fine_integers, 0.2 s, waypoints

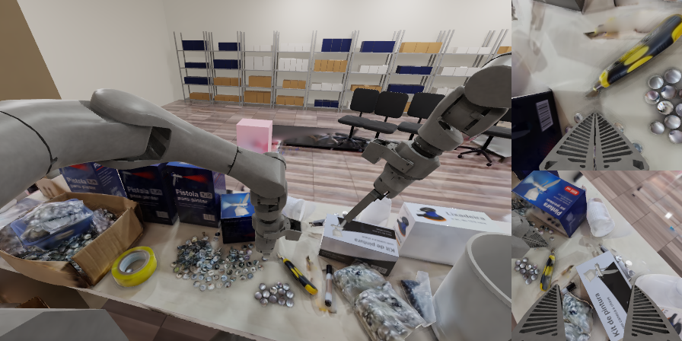R 246 -292 223, 26 22 -94, 64 -77 0, 119. L 237 -18 19, 22 -2 -98, -97 8 -22, 0. Base. Camera -229 25 635, 86 -1 -51, 0 -100 1
24595,-29154,22311,-27991,-10191,-4976,11925,23655,-1810,1851,-20189,21949,-2409,0,0,0,0

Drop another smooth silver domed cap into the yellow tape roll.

24592,-29154,22300,-28003,-10196,-4975,11925,22882,-1478,2185,-20376,22096,-1977,2900,-5,4,-1
